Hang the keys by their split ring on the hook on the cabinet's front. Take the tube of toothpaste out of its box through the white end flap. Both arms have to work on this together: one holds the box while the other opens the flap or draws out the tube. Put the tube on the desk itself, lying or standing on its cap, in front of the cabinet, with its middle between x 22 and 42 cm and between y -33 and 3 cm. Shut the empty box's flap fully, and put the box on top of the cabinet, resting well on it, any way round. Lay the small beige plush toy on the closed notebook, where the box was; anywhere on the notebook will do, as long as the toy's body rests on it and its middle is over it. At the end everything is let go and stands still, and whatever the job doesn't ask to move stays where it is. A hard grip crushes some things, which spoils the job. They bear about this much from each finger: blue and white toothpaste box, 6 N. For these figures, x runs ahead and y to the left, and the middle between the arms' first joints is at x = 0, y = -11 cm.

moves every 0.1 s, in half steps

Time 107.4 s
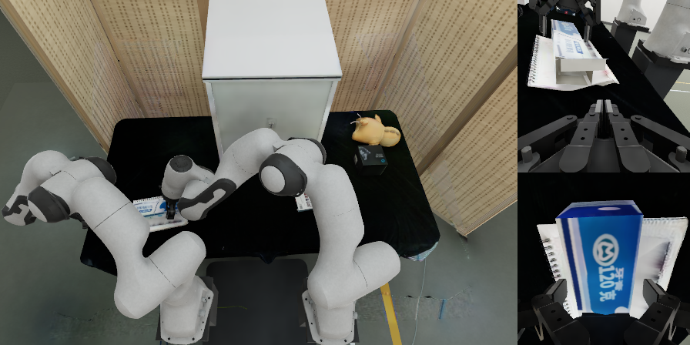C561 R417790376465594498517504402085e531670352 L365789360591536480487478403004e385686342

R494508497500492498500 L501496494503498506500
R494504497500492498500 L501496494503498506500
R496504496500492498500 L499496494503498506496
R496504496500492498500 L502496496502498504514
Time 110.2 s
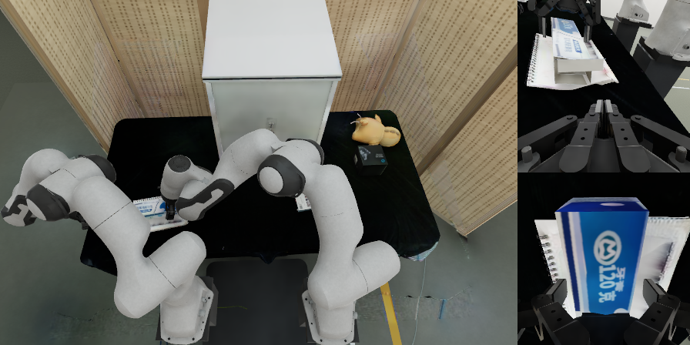C561 R416790376466594497521504402085e530671352 L365789359590539481489479403004e386683342

hold
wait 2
R500498500500500500473
R500498500498500500473
R500498500498500500476
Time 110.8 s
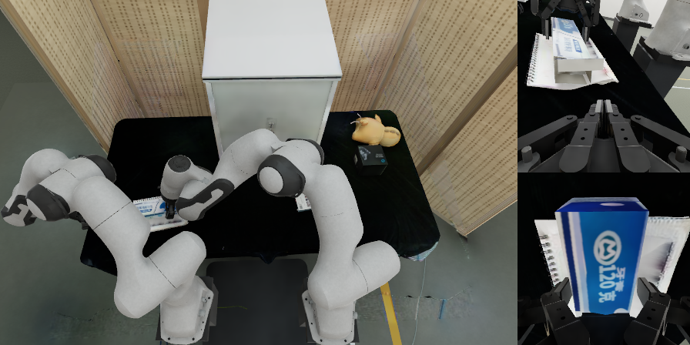C561 R416790375466594496521504402068e530671352 L365789359590539481489479403004e386683342

R500498500500500500485
R500496496490500499494
R497496492479500496500
R495494489473498495500
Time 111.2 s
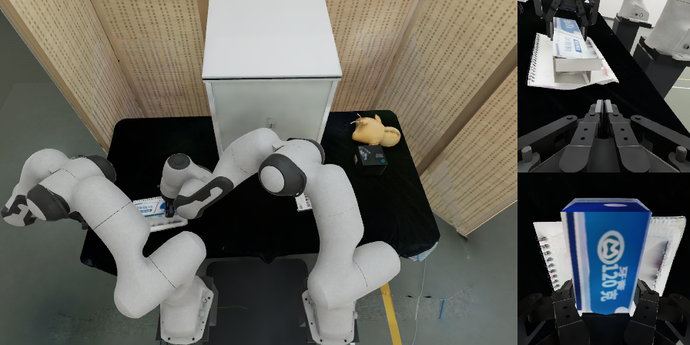C561 R417789375468595493519499402058e531671353 L365789359590539481489479403004e386683342

R489496487470496497500
R482504482472496499500
R475512477474494501500
R475514479480496502500
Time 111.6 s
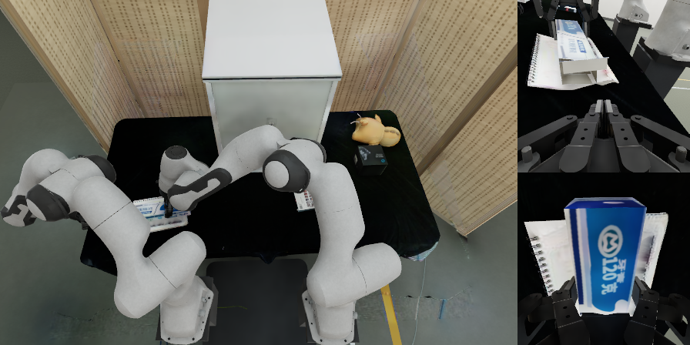C561 R417788373471594482520488403058e533673355 L365788359590539481489479403004e386683342

R473514477482496502500
R475512479484496502500
R478510480484496502500
R478510480484496502500
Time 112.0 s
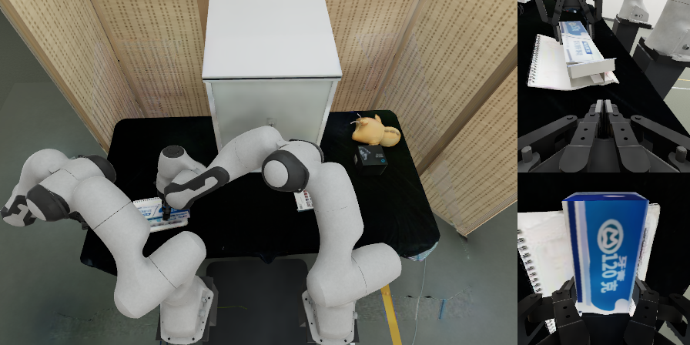C561 R415789370473593477521482404058e532675356 L365788359590539481489479403004e386683342

R478510480484496502500
R477510478484494502500
R478510482486496504500
R481510488488496503500
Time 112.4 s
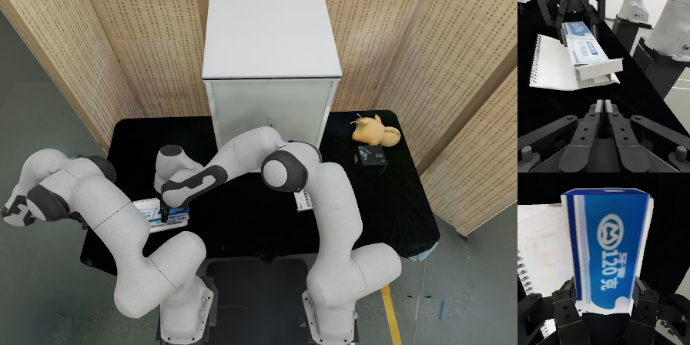C561 R414789367474592472522478405058e531677357 L365788359590539481489479403004e386683342

R483510492492498505500
R485510496492498505500
R487508495494498505500
R487508495494498505500
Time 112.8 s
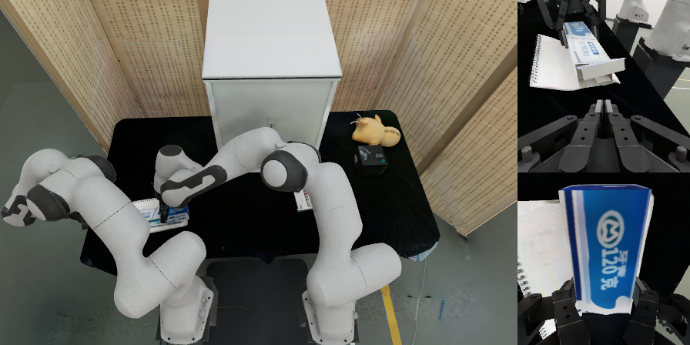C561 R413789367473592471522477405058e531678357 L365788359590539481489479403004e386683342

R490508497494498503500
R492506501
R496504502
hold
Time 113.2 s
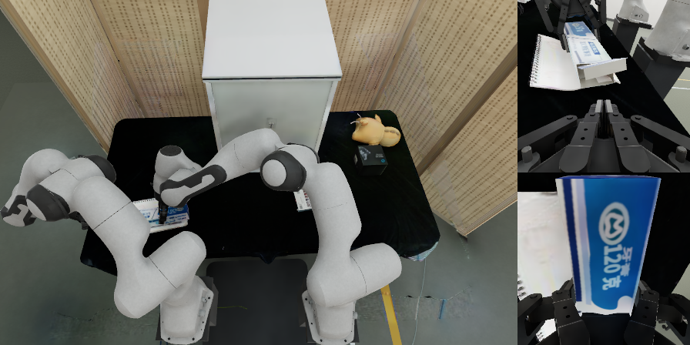C561 R412790366473591468523474406058e531681358 L365788359590539481489479403004e386683342

R502498504
R502496502
R502496502
R502498502
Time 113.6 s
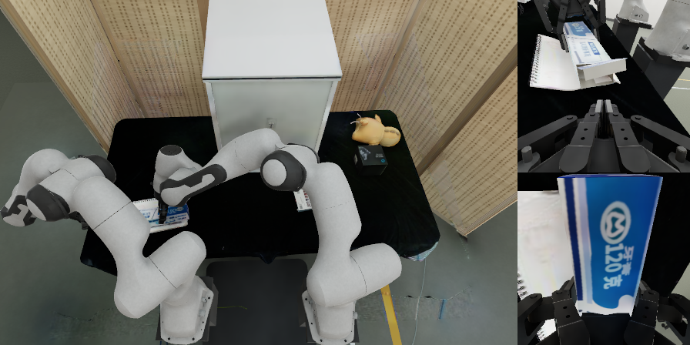C561 R411790367472591468523474406058e531681358 L365788359590539481489479403004e386683342

R504498502
R504498502
R504498502
R504498502
R504498502
R504498502
R504498502
R504498502
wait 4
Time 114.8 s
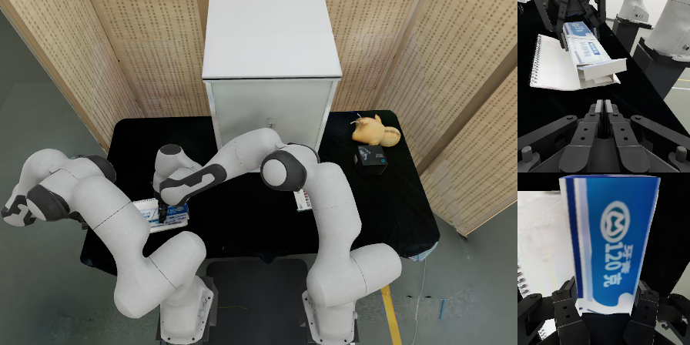C561 R411789367473591468523474406058e531681358 L365788359590539481489479403004e386683342

R504504500
R504504500
R502502500502500500527 L523502504
R502502498502500500527 L545502507500502500496
R504498502517500504524 L563502507500502502514
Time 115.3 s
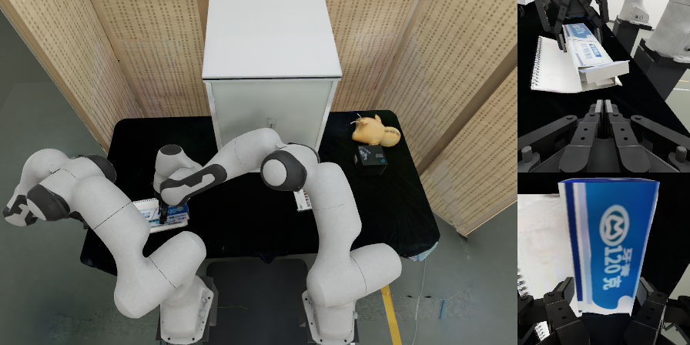C561 R412790367473591469523475406074e531680358 L367788360591538481489479403004e387682342

R506496503529502509516 L575502506
R508492503542502511507 L577502502499502506500
R510488501545504511500 L576500496501502506491
R512484499547506511500 L574500492501500506486
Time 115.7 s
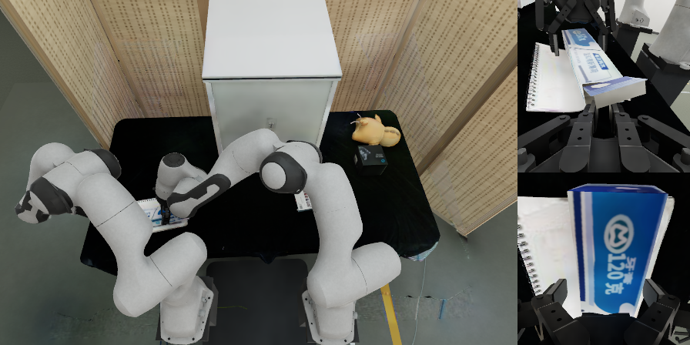C561 R413790369468594487525495403085e530674354 L377788361591537479487478403010e391678344

R514482498550506513500 L571500490501500506489
R512484497539506504500 L547496491501500506500
R509488493528508497500 L525490493501500508500
R504486496518508500500 L515478494501496506500
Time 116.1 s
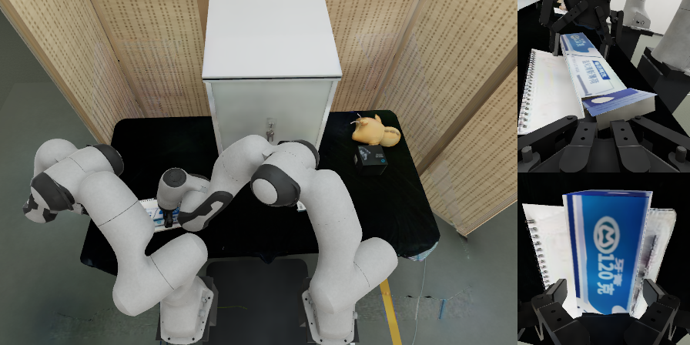C561 R415789369467594506524515404085e525666344 L383787361591536479487478403004e394673345

R500488500515510506500 L515466494500494504496
R502492500511510511500 L521458494500494502514
R506496499508510513500 L525450493500492502500
R504498496506508515500 L529446493500492500500
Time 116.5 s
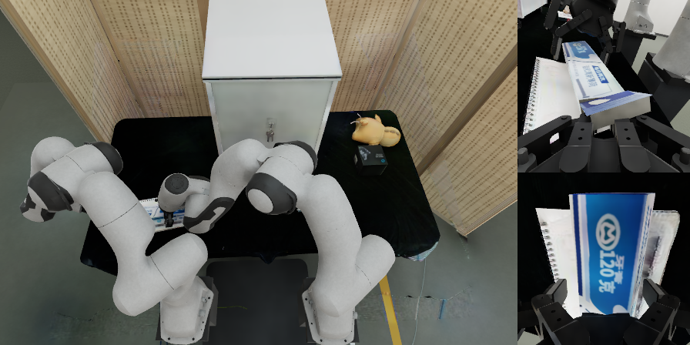C561 R416788370464592514520522405085e523662339 L384782362591537482490478403015e396669343

R503496494506508515500 L533444492500492498491
R501496492506510515500 L538444494500492498486
R499494490506510513500 L540446494500492496490
R497494488506510513500 L540450494500494496500
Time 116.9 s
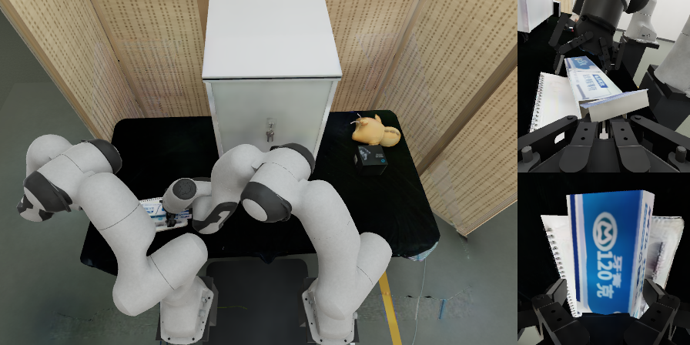C561 R417787372458589519515527405085e520661334 L387774363593535485493478403004e398663340

R496494486503508512500 L538456494500494498500
R496496486503508510500 L535464492
R496498486501506508500 L529474491
R496500486499504508500 L527478491498496500496
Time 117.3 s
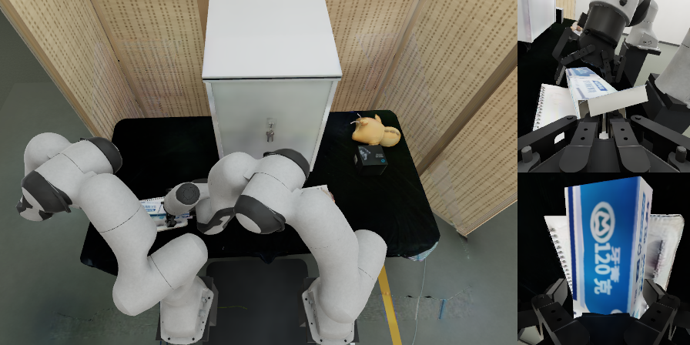C561 R417786372455587523511531405085e516660328 L390769363593534487494478403004e400659338

R496502486499504506500 L525482491498496500514
R497502488499504506500 L523482493
R497502488499504506500 L523482493500496498500
R497502488501504506500 L523480493500496498491
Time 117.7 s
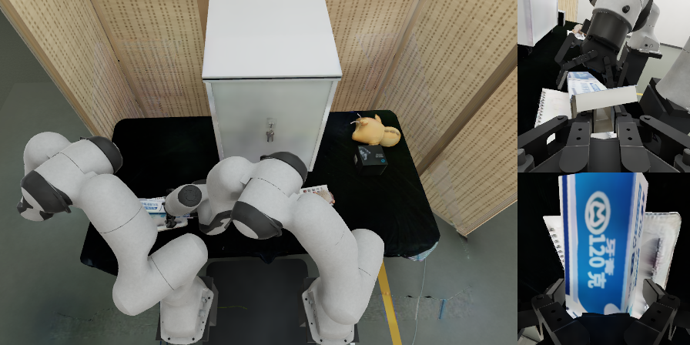C561 R417786371454585524508531405085e515660325 L392767364594533488496478403016e401657337

R497504492 L523482491500498500486
R498504496 L519486492500498500489
R498506498 L515490492
R498506502 L513494491
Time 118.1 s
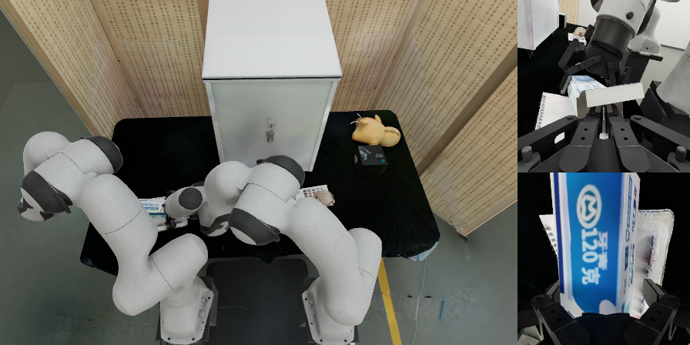C561 R417786370453585525507532405085e513660323 L393766364594533489496478402004e402656337

R498506502 L511496491
R496506502 L511496491
R496506500 L511496491
R496506498 L511496493
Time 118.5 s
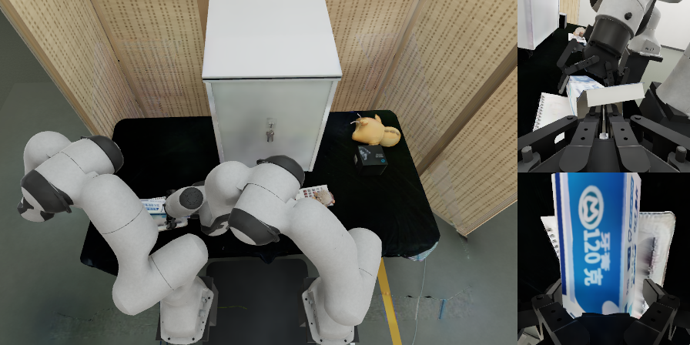C561 R417786370453585525507532405085e513660323 L394765363594533489497477403004e403656337

R496506498 L508498495
R494504501 L504500498
R494502503
R494500505
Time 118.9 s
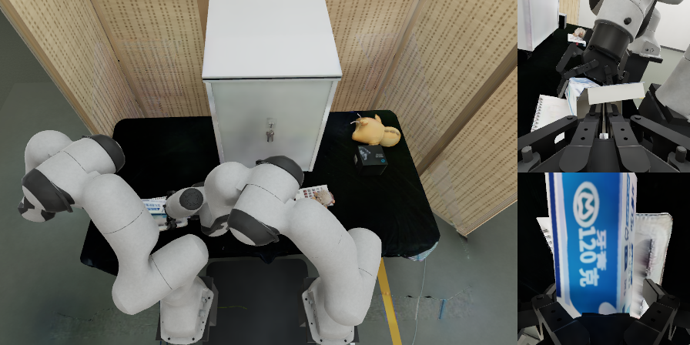C561 R417786370453585525507532405085e513660323 L395765363594532489497477403004e404655337

R494498505 L498504500
R494498505 L498504500
R496500502 L498504500
L498504500
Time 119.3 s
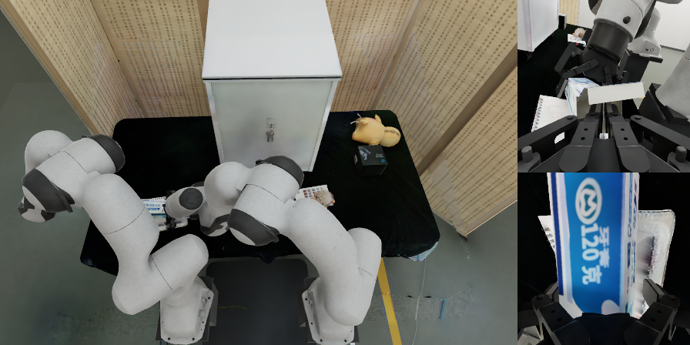C561 R417786370453584525506532405085e513660323 L395765363594532489497478403004e404655337

L498504500
L498504500
L498504500
L498504500
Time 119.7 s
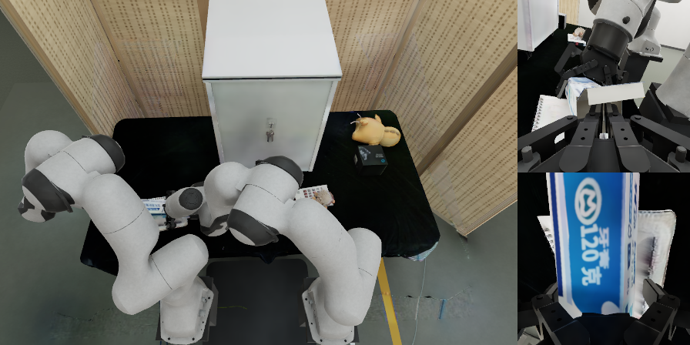C561 R417786370453584525506532405085e513661323 L395765363594533489497478402004e404655337

hold
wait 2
R500502498487492495500 L494518499500502502496
R503510494479488490500 L488534497500502504514
R502504500477484491500e597514644 L490532497
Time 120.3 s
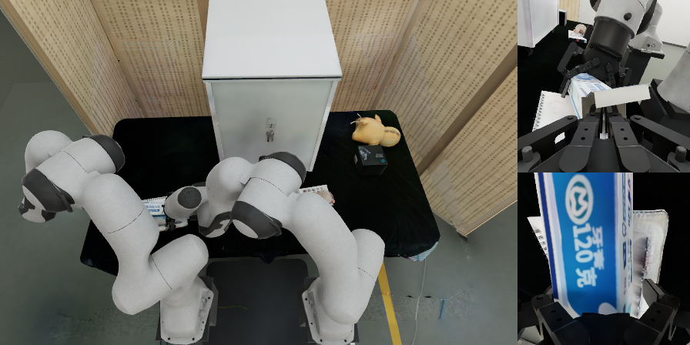C561 R417788368455587520508527404085e516661329 L394767363593535490497479402008e403655337

R502498504468480487500e617532664 L485540496500504502500
R499494506460478488500e623552663 L479546496500506502491
R494496503458478487500e604566639 L475556497500508504486
R488498497458480489500 L473562497500508504490
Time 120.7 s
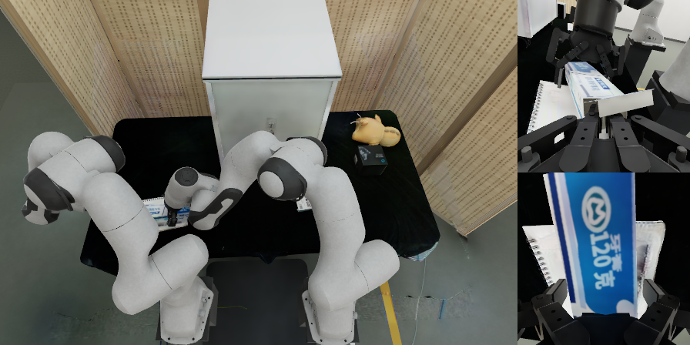C561 R419788370461592501516508402085e531666349 L393773362592537489497479402004e402658339

R485502492463482490500 L472562497498508504500
R482504486469486491500 L473558497498510502500
R484502484477488494500 L476546499498508502500
R486500485483488496500 L478540500500508502496
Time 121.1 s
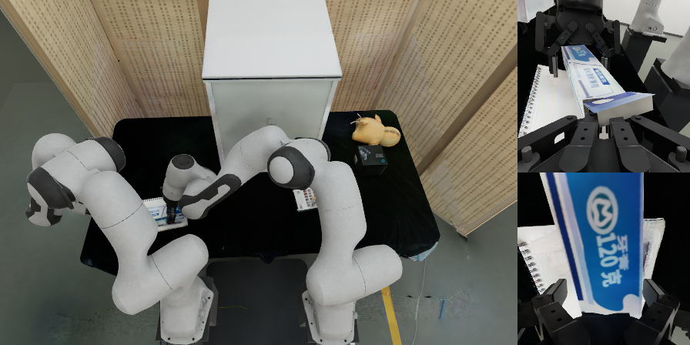C561 R418790370466593487519493402085e536673357 L390781361591539488496479402004e400663342

R491496487485490496500 L480534500500508500514
R493494491487490495500 L482530500500508500500
R495492492487490495500 L484528500498508500500
R497490494489490495500 L484528500498508500491
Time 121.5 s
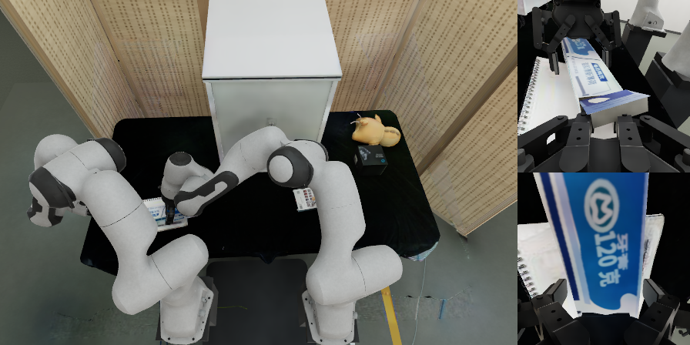C561 R417792369468593481520487403085e536677359 L389784361591540487495479402016e399665343

R497488494492490497500 L486526504498506500486
R497486494494492499500 L489526505500506500489
R499486494496492498500 L491522505500506500500
R501484494496492498500 L492516505
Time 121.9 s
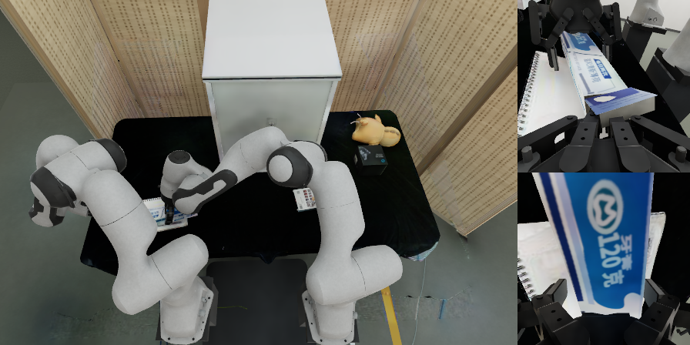C561 R416792369469593479520484403085e535678360 L389787361590541486494479402004e398667344

R501484494498492500500 L492512505
R502484496498494500500 L492508503
R502490498 L490508503
R502498498 L490508503
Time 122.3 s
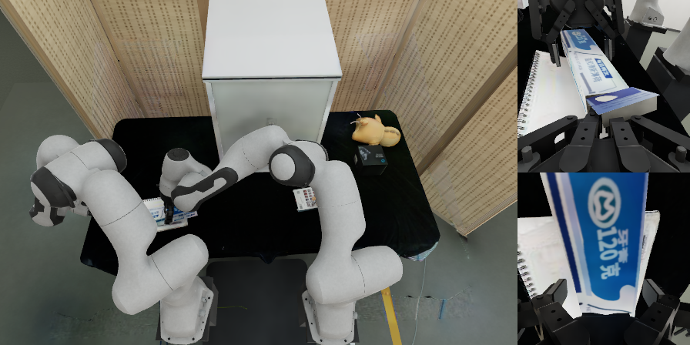C561 R416790368470592477523483404085e536678360 L388787362590541486494480402004e398667344

L492508501
L494506499
L496502496
L498498496
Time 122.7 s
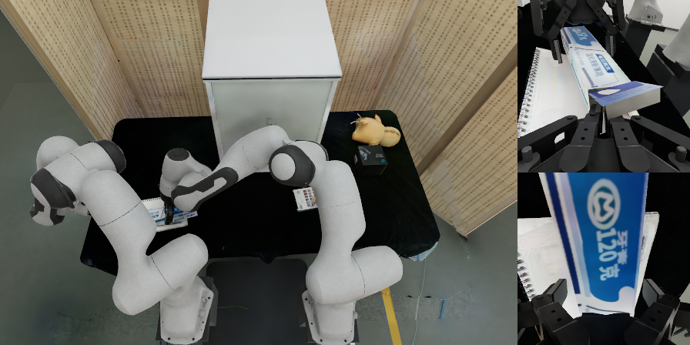C561 R417790368470592476523483404085e537679360 L387789362590541484492480402004e397669344

L500496496
L502494498
L504494500
L504494500
L504494500
L502494500
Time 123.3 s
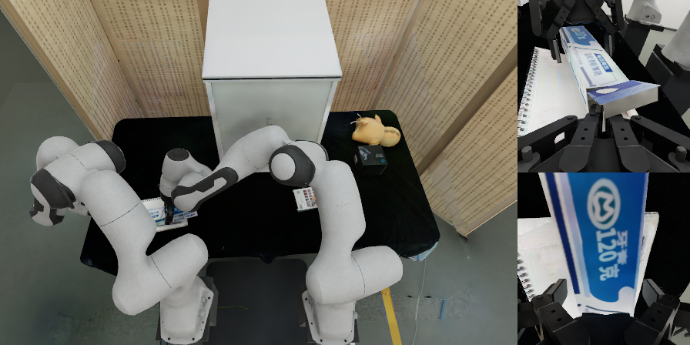C561 R417790368470592476523483404085e537679360 L387789362590541484492479402004e397669344

L502494500
L502496500
hold
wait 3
R517498504505492506473 L517492494502492504496
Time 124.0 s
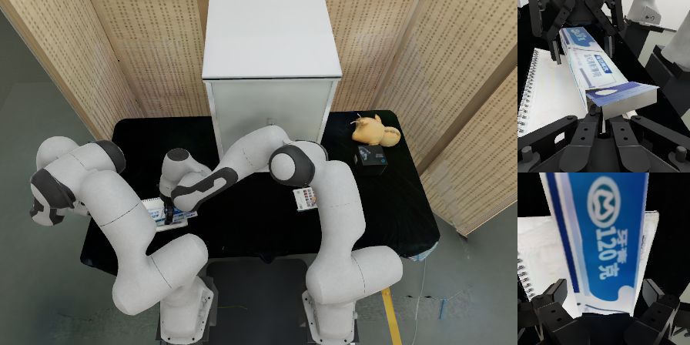C561 R416790368470592476524483404083e537679360 L388788362590540484492479402003e397668344

R531498507509484509473 L535488488507484509514
R531498507509486509476 L533490488507484509500
R528498503507490505485 L527494493507486509500
R520492496521494510494 L514494496507488507491
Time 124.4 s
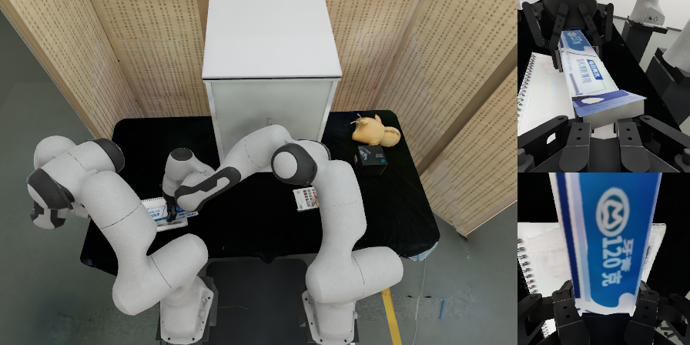C561 R418791369468592478529487405058e538678361 L391786359590542487495480402016e399664342

R511486491536496514500 L504496500505490506486
R502486486533502508500 L490502499505492506490
R498488484522506502500 L478506500505492506500
R490488483512508499500 L470506501505492506500
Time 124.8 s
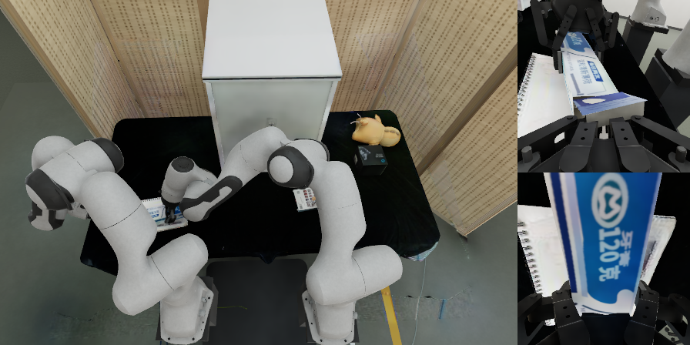C561 R415790368463592488530500405058e535675358 L389785359590543488497480402004e399663341

R483488488508508499500 L462508504504494504500
R479492492506510499500 L456508505504496504496
R475496497506512499500 L454508503504496502514
R474496499504512500500 L456510501
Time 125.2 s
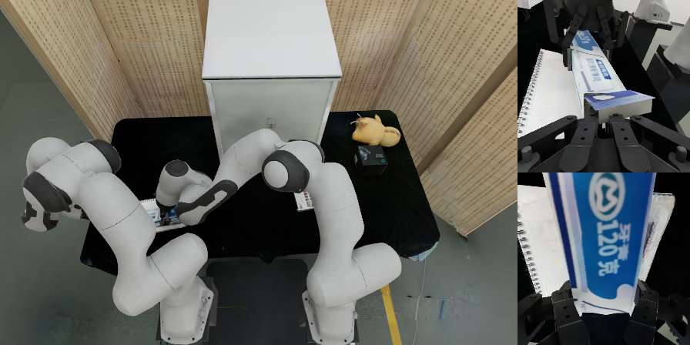C561 R411789366463592491528502404058e532674355 L384784359589545491499482402009e397663340

R474498499504510500500 L460512498
R478498498504510500500 L466514498502500498491
R486500502504508500500 L475516497500502498486
R488500501502508500500 L477516496500502498489
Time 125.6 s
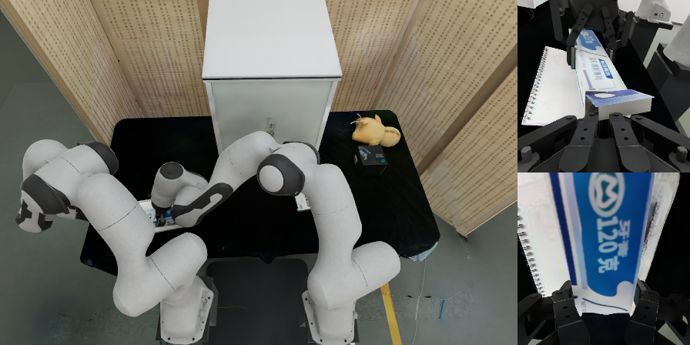C561 R408789365463592493526503403058e529674353 L380784359589545492500482402005e395665339

R488502501502508500500 L477514496
R486502500502508498500 L475512495
R482502500502508498500 L473512495
R486502500500506498500 L477512494
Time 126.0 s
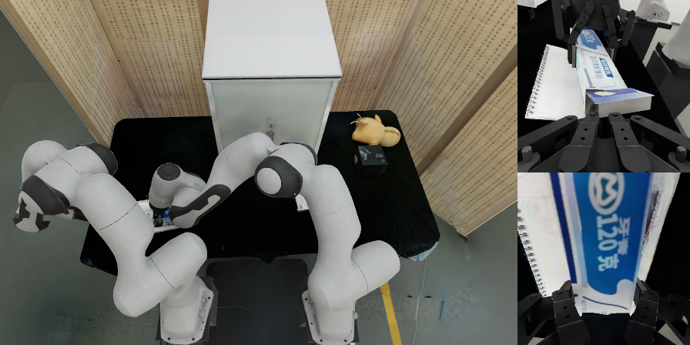C561 R406788365463593494524503403058e527674352 L378785359589544492500482402004e394667340

R492504501 L483512496
R496506502 L489512495
R500506504 L493512495
R500506504 L493512495
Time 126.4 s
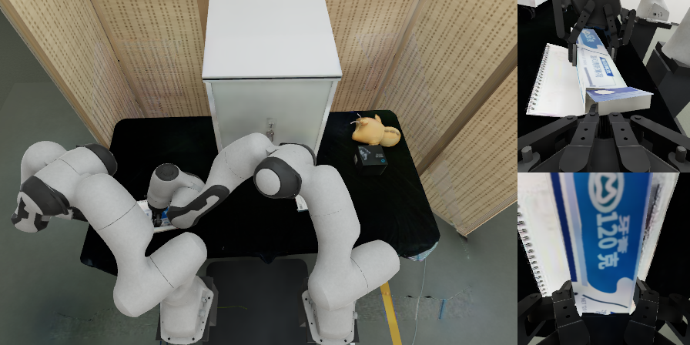C561 R405788365463593494523503403058e527675352 L377785359589544492500482402004e393668340

R500506502 L496510496
R500506502 L496508496
R500506502 L498504498
R502504500
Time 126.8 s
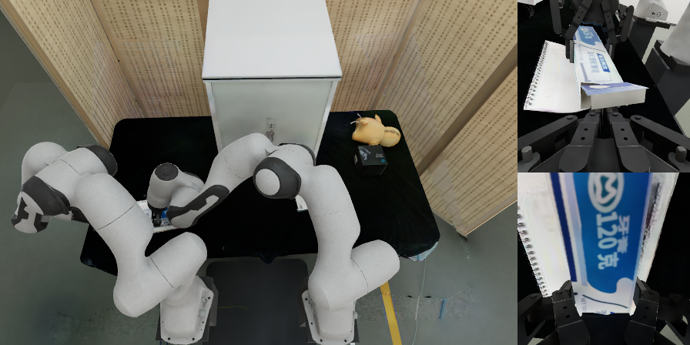C561 R405788365463593494522503402058e526675352 L376786358589544491499481402004e393669340

R502504500
R502504500
R502504500
hold
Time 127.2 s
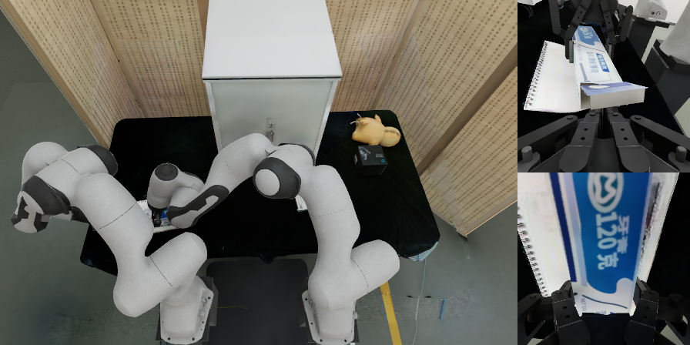C561 R405789365463593494522503402058e526675352 L376786358589544491499482402004e393669340

hold
hold
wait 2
R492500497502502500500 L498500502500502498496
R481500496502506500500 L496500502500506498514
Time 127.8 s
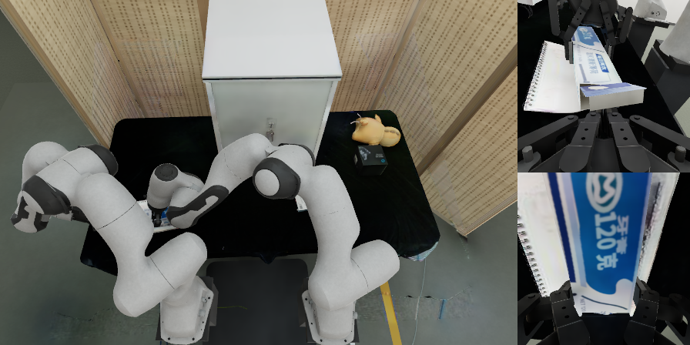C561 R405789365463593494521502402058e526675352 L376786358589544491499482402003e393670341

R481500496 L494500503
R475496495500506502500 L492504501498508498500
R473494493500506502500 L490506499498508496491
R471494493500506502500 L490508499498510496486
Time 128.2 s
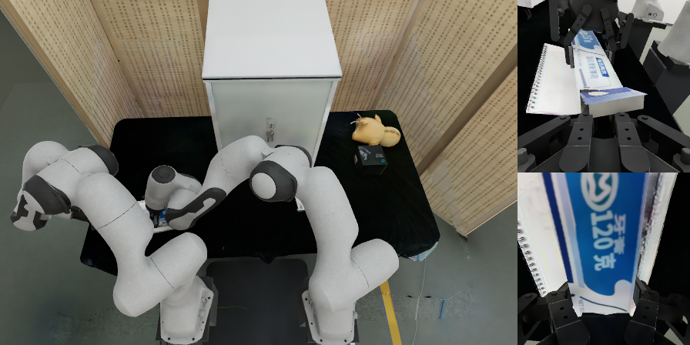C561 R403790365464593496518503402058e524676350 L375785359590543489497482402009e393670341

R469494493500506502500 L490508499498510496490
R469494493500506502500 L490508499496510496500
R469494493500506502500 L490508499496510496500
R471494495500506502500 L490508499498508496500
